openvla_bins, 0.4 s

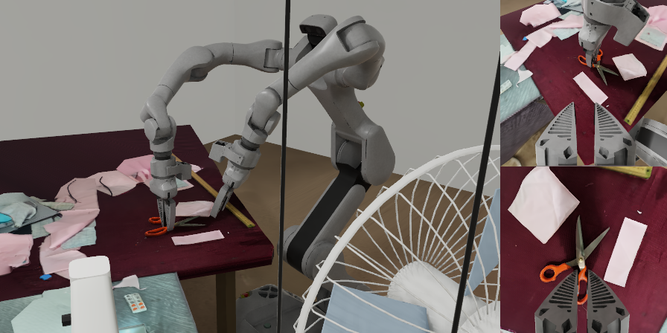R -273 194 1814, 1 94 35, 63 27 -73, 21. L -98 131 1680, -39 80 45, 35 -32 88, 46. Base. Camera 828, 0 -94 -34

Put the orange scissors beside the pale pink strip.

130 129 127 128 127 127 19 128 128 128 128 128 128 102 128 128 128
